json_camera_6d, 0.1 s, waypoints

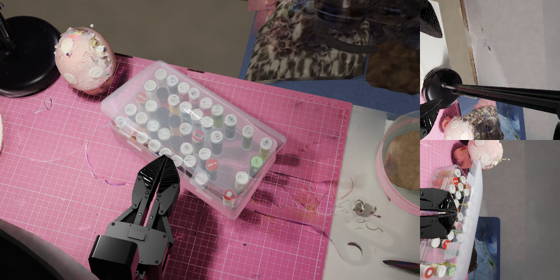R -62 32 830, 23 -80 56, 97 21 -10, 0. L -440 -163 759, 39 -43 81, 88 43 -19, 92. Camera 865, -1 -39 -92
{"right": {"position": [-0.062, 0.032, 0.830], "rotation": [0.037, -0.565, -0.824, 0.972, 0.211, -0.102], "gripper": 0.000}, "left": {"position": [-0.440, -0.163, 0.759], "rotation": [0.264, -0.795, -0.547, 0.883, 0.427, -0.194], "gripper": 0.092}}

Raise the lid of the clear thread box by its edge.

{"right": {"position": [-0.058, 0.023, 0.818], "rotation": [0.040, -0.562, -0.826, 0.971, 0.216, -0.100], "gripper": 0.000}, "left": {"position": [-0.440, -0.163, 0.759], "rotation": [0.264, -0.795, -0.547, 0.883, 0.427, -0.194], "gripper": 0.092}}
